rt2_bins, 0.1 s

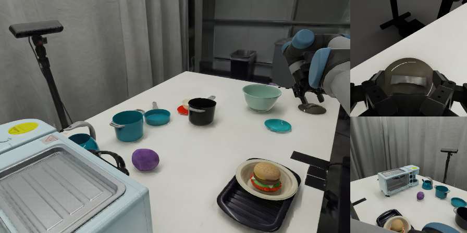R 302 -666 36, -53 48 -70, 68 73 -1, 80. Camera 334 492 491, 45 -76 -46, -87 -50 -3

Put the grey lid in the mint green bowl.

0 128 128 128 128 128 129 15
